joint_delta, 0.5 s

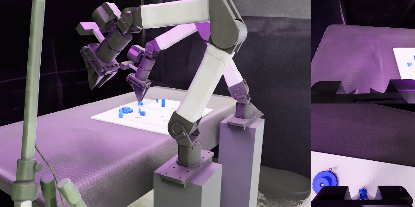R joints 9 119 90 -34 0 0, 456 -179 43, 44 7 -90, 15 -99 0, 12. L joints 5 65 60 -36 4 3, 311 266 199, 75 -1 -67, 0 -100 1, 28. Camera -328 951 382, 51 -82 -25, -85 -53 0

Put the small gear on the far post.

R561427426662501506488 L500500500500500500499
